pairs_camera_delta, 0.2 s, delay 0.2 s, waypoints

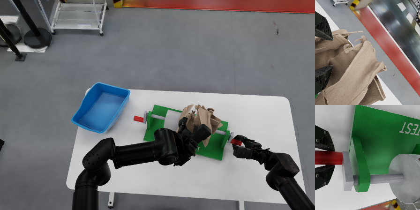R 401 190 1352, -30 -16 94, 19 -98 -10, 27. L 158 85 1235, 23 -45 87, 74 66 14, 50. Camera 1354, -2 -45 -89

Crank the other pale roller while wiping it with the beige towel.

R: position x=-3 y=-3 z=-19 rotation rx=+0.1 ry=-0.1 rz=-0.4 grip=-27 | L: position x=+4 y=+17 z=+9 rotation rx=-1.8 ry=+0.3 rz=+1.6 grip=-35
